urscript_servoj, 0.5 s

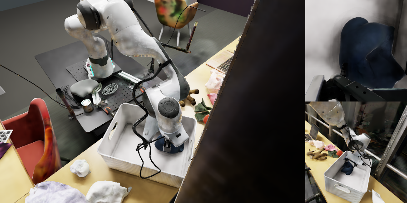R joints -4 48 2 -87 13 127 -51, 670 20 75, -13 22 -97, -63 74 25, 88. Camera 964 -311 827, -53 41 -74, 61 79 0
servoj([-0.0640, 0.8348, 0.0367, -1.5205, 0.2234, 2.2120, -0.8852])
rq_move(0)

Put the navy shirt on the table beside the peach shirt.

servoj([-0.0527, 0.8977, 0.0411, -1.5220, 0.2342, 2.2980, -0.8897])
